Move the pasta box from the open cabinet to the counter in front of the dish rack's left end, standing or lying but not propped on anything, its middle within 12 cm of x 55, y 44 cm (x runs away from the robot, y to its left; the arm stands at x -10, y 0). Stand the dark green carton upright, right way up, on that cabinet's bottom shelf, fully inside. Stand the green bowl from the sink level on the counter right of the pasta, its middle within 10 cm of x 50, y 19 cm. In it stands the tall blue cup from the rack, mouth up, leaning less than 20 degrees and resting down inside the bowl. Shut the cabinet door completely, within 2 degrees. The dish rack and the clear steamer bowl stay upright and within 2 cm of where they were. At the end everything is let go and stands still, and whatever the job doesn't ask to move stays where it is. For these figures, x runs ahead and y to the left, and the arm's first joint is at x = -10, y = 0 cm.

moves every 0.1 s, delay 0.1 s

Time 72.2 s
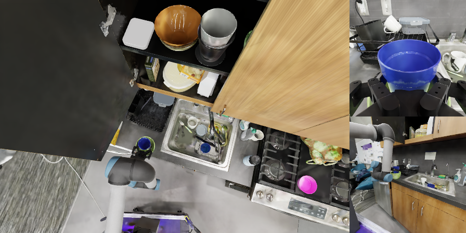C574 R441859301525534591596500473077

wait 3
R501501500
R501502500
R501503500
R500502500
R500502500
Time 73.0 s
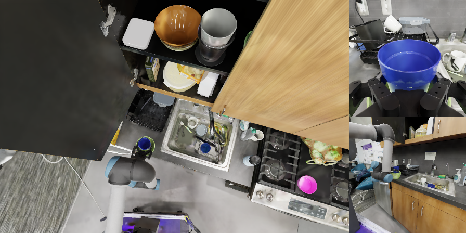C574 R441860301525534591596500473077

R500503500
R500503500
R500503500
R500500500
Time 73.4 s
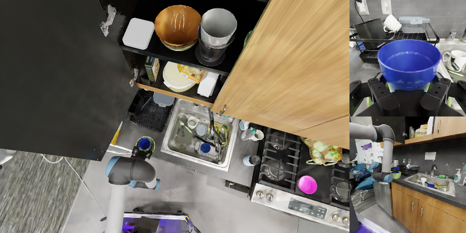C574 R441861301525534591596500473077

hold
hold
hold
R500499500500500500514
R500500500500500500509
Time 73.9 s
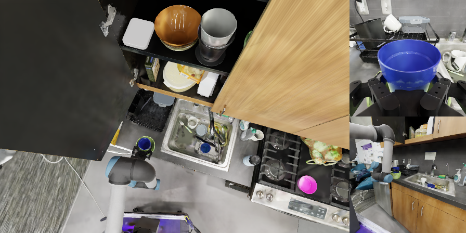C574 R441861301525534590596500473077

R500500500500500500509
hold
hold
hold
